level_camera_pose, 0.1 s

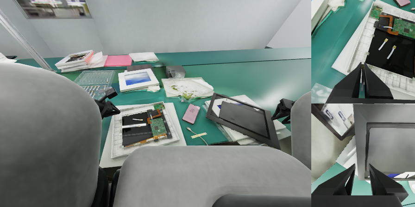R 579 360 241, 1 100 2, -84 0 54, 35. L -203 387 309, 56 77 31, 51 -3 -86, 6. Base. Camera 447, 0 72 69, 100 0 0
R645590310501600502416500554035 L449597327556577531551497414006 B500500500

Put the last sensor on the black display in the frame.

L458597320561576521535498406001
